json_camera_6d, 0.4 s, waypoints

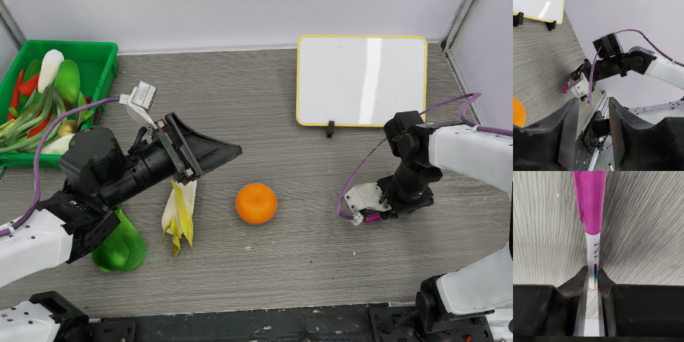R 309 74 787, 3 52 85, -30 -81 51, 9. L -45 -33 601, 82 -48 32, 29 -14 -95, 30. Camera 723, -1 -54 -84
{"right": {"position": [0.309, 0.074, 0.787], "rotation": [-0.953, 0.274, -0.130, -0.301, -0.807, 0.508], "gripper": 0.009}, "left": {"position": [-0.045, -0.033, 0.601], "rotation": [-0.499, -0.866, -0.026, 0.293, -0.140, -0.946], "gripper": 0.030}}

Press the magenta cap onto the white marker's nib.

{"right": {"position": [0.309, 0.078, 0.784], "rotation": [-0.949, 0.281, -0.140, -0.312, -0.789, 0.529], "gripper": 0.000}, "left": {"position": [-0.045, -0.032, 0.602], "rotation": [-0.502, -0.865, -0.027, 0.292, -0.139, -0.946], "gripper": 0.030}}
